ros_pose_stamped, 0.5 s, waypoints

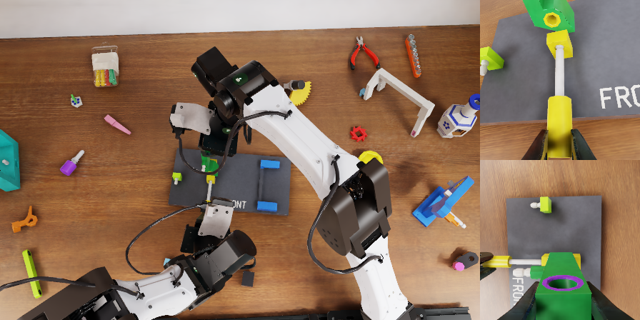R 361 81 143, -5 36 -93, 99 -13 -11, 28. L 242 93 36, 79 6 -61, -13 -96 -26, 16. Camera 33 35 906, 36 -2 -93, -4 -100 1
right_pose: {position: {x: 0.3613, y: 0.0806, z: 0.1432}, orientation: {x: -0.747, y: -0.639, z: -0.099, w: 0.156}}
right_gripper: {position: 0.0280}
left_pose: {position: {x: 0.2424, y: 0.0929, z: 0.0363}, orientation: {x: -0.889, y: 0.118, z: -0.433, w: 0.090}}
left_gripper: {position: 0.0161}

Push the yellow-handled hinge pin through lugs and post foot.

right_pose: {position: {x: 0.3495, y: 0.0832, z: 0.1429}, orientation: {x: -0.746, y: -0.645, z: -0.123, w: 0.113}}
right_gripper: {position: 0.0141}
left_pose: {position: {x: 0.2422, y: 0.0930, z: 0.0361}, orientation: {x: -0.889, y: 0.118, z: -0.432, w: 0.090}}
left_gripper: {position: 0.0011}
